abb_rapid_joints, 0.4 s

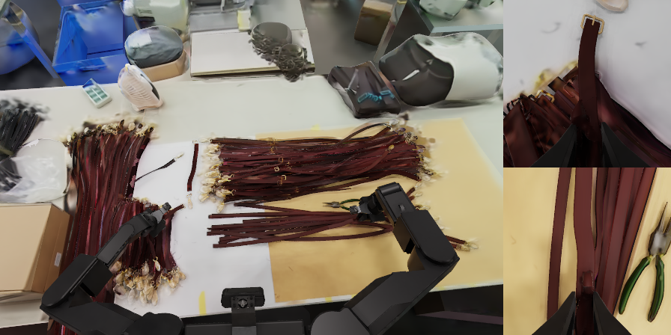R joints -76 58 96 -62 14 72 -33, 424 -452 91, -7 29 -95, 99 17 -2, 15. L joints 42 -60 -64 85 48 -18 -41, 461 357 44, 43 -16 -89, -71 -66 -22, 21. Camera 20 -29 1245, 49 0 -87, -3 -100 -2
T_ROB_R: MoveAbsJ [-76.4,58.1,96.0,-62.4,14.2,71.7,-32.5], vmax, fine, tool0;
T_ROB_R: g_MoveTo 14.9;
T_ROB_L: MoveAbsJ [42.5,-59.8,-64.3,84.7,47.8,-18.1,-41.4], vmax, fine, tool0;
T_ROB_L: g_MoveTo 20.8;

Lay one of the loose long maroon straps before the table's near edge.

T_ROB_R: MoveAbsJ [-78.7,59.7,95.7,-64.1,14.3,73.3,-32.9], vmax, fine, tool0;
T_ROB_R: g_MoveTo 0.0;
T_ROB_L: MoveAbsJ [43.0,-60.7,-63.6,85.5,48.5,-18.0,-41.5], vmax, fine, tool0;
T_ROB_L: g_MoveTo 0.0;
